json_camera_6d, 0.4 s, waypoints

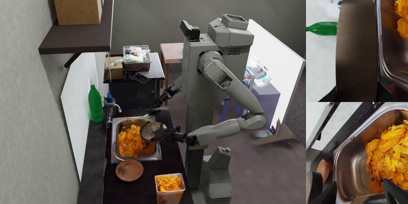R -11 41 2152, -77 62 -15, 1 25 97, 61. L 66 225 1880, -92 -13 38, 10 84 53, 35. Camera 1419, 0 -83 -56
{"right": {"position": [-0.011, 0.041, 2.152], "rotation": [-0.634, -0.746, 0.202, 0.011, 0.253, 0.967], "gripper": 0.061}, "left": {"position": [0.066, 0.225, 1.880], "rotation": [0.389, -0.529, 0.754, 0.104, 0.839, 0.535], "gripper": 0.035}}

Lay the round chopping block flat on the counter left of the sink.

{"right": {"position": [-0.011, 0.036, 2.230], "rotation": [-0.684, -0.716, -0.139, 0.053, -0.239, 0.970], "gripper": 0.061}, "left": {"position": [0.119, 0.292, 1.816], "rotation": [0.074, -0.575, 0.815, 0.164, 0.813, 0.559], "gripper": 0.000}}
